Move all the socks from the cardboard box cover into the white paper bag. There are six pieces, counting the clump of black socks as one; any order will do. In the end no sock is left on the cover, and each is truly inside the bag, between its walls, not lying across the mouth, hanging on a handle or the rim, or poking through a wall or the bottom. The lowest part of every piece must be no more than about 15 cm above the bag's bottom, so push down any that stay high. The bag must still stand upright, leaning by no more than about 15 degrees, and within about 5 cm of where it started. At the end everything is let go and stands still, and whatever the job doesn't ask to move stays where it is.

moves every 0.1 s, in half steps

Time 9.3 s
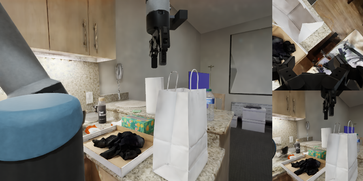C505 R517491360500600500512500401085

R484502518500492500500
R470506535500484500500
R438512573500468500500
R420518595500458500500
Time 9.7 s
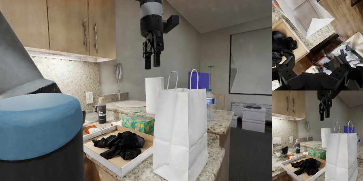C505 R511492368500600500525500403085

R399522615500450500500
R399522617500448500500
R397526621500446500500
R400532620500446500500
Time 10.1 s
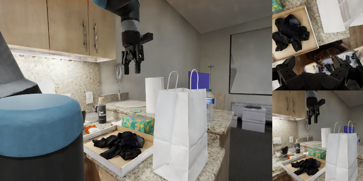C505 R493496389500600500555500416085

R408556614500448500500
R414574609498448499500
R430602598497446501500
R441618589497446501500
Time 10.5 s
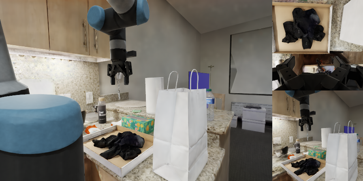C505 R479507407501600500576500435085

R458636573499446502500
R465644565500446500500
R470652556498446499500
R471652554498446499500
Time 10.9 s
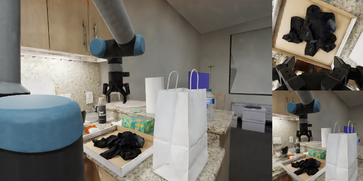C505 R473535421501600501595500468085

R471648552497448501500
R472644550497448501500
R478616537497460501500
R483586528498470499500
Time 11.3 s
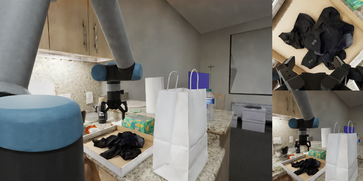C505 R469558430500600500600500496085

R492542512500486500500
R494520505500494500500
R497504497
R497502497
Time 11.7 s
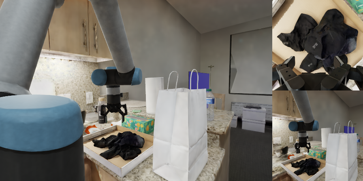C505 R468561431500600501600500500085

R497502495
R499502496
R499502497
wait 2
R499520496
R498538493
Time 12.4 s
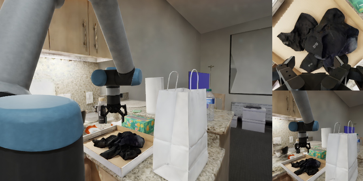C505 R468563431500600501600500500085

R497570491
R495588490
R496594492
R497588495
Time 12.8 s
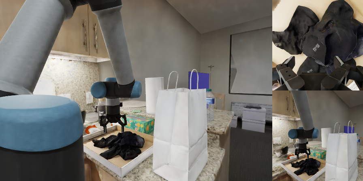C505 R467577430500600501600500500085

R499568497
R499554497
R499540497
R499538497
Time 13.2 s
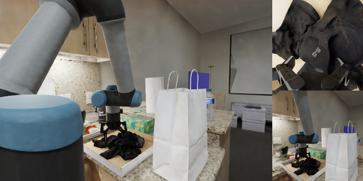C505 R467586430500600501600500500085

R499526497498500499460
R499514497498500499460
R499504497498500499460
R499502497499500502460
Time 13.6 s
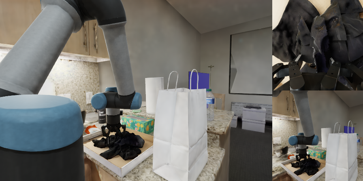C505 R467588430500600500600500500048

R499502497499500502460
R498502499500500500460
R500502500500500500472
R500502500500500500479
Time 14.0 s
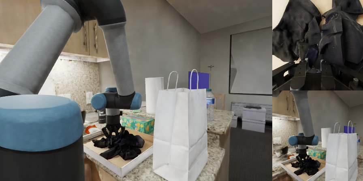C505 R467589429500600500600500500021

R500500500500500500479
R500500500500500500480
R500478500
R500454500
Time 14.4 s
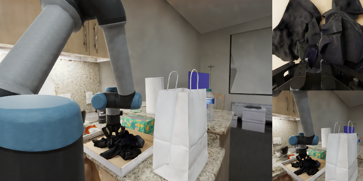C505 R467587429500600500600500500020

R500418500500494500490
R502398501500490500490
R501368503501478498490
R503350505503472499490
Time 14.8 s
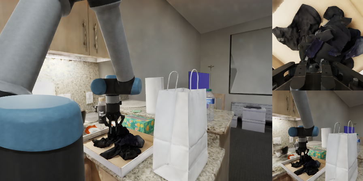C505 R467569429500600499600500509020

R503336505503466499490
R503336505502466501490
R501336504502466501490
R501336504503464499490
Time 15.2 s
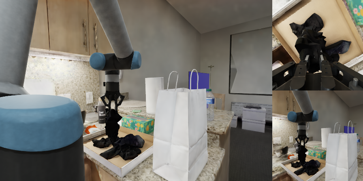C505 R467541429499600499595501530020

R501336504503466499490
R503336505503464499490
R501340504502466501490
R501342503503466499490
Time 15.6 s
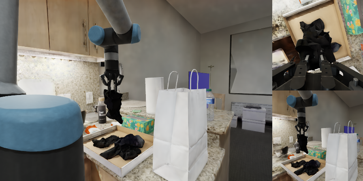C505 R467513429500600499587501550020

R501376503503476499490
R502406501503482499490
R500452500502492501490
R500474500
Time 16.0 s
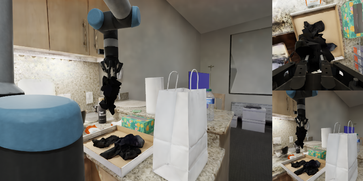C505 R467499429500600499581501558020

R501492503
R501492503
R501492503
R500496500
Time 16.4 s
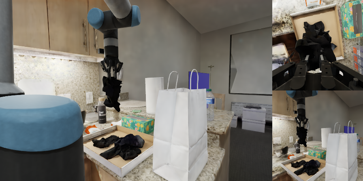C505 R467498429500600500581500558020

hold
hold
hold
hold
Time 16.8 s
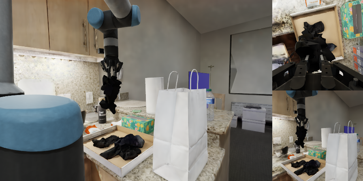C505 R467498429500600500581500558020

hold
hold
hold
hold
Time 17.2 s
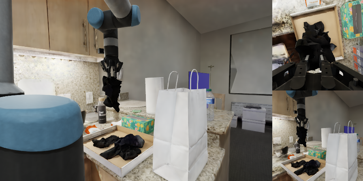C505 R467498429500600500581500558020

hold
hold
hold
hold
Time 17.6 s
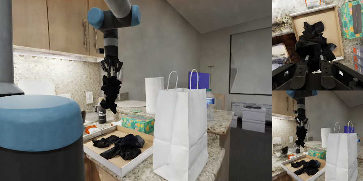C505 R467498429500600500581500558020

hold
hold
hold
hold
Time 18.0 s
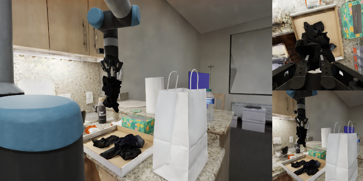C505 R467498429500600500581500558020

hold
hold
hold
hold
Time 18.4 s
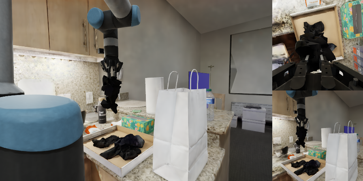C505 R467498429500600500581500558020

hold
hold
hold
hold
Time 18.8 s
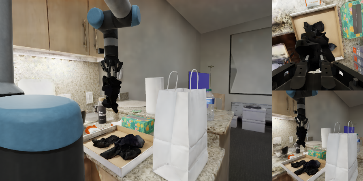C505 R467498429500600500581500558020

hold
hold
hold
hold
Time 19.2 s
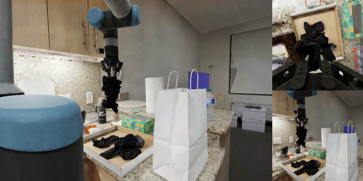C505 R467498429500600500581500558020

hold
hold
hold
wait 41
R513482493499498497490
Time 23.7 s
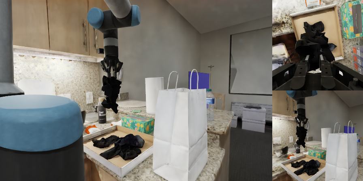C505 R467498429500600500581500558020

R526466485
R553428470495496496490
R571406461495494496490
R586384453494494494490
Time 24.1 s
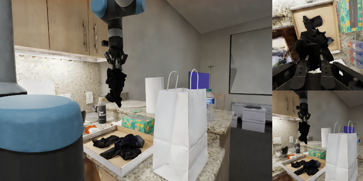C505 R477485424502600497580500561019

R587382450494494492490
R587378450494494492490
R589378450494492492490
R589378450494492494490
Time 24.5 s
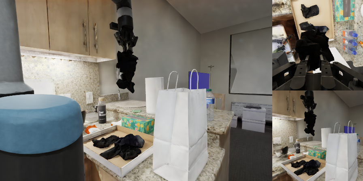C505 R492464415507600493577499564019

R589378448494494494490
R592386445494494494490
R597394444494494494490
R611414438492494493490
